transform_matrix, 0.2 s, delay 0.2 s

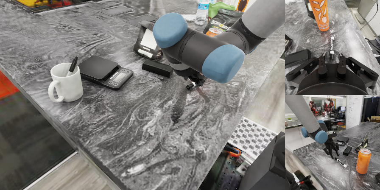R 364 -93 44, -10 -63 -77, -99 16 -1, 42. Camera 207 454 416, 42 -64 -65, -80 -59 6
matrix: -0.127 -0.987 -0.099 0.364 -0.757 0.161 -0.633 -0.093 0.641 -0.006 -0.768 0.044; gripper: 0.042

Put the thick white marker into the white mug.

matrix: -0.148 -0.982 -0.116 0.366 -0.754 0.188 -0.630 -0.093 0.641 -0.006 -0.768 0.036
